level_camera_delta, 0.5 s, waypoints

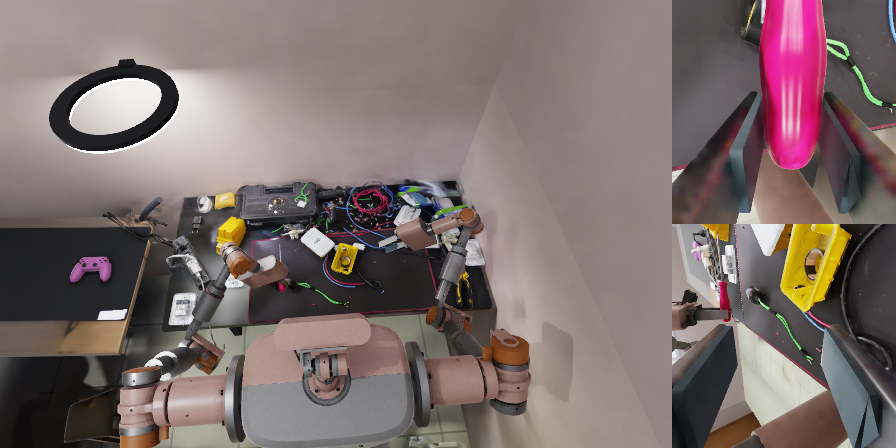R 159 1181 675, -83 55 -6, 55 84 5, 41. L -203 1254 565, 41 91 3, 90 -41 15, 24. Camera 1353, -1 84 55, 100 1 0

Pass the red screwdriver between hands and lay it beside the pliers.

R503501501499501499499 L706476536507505456481
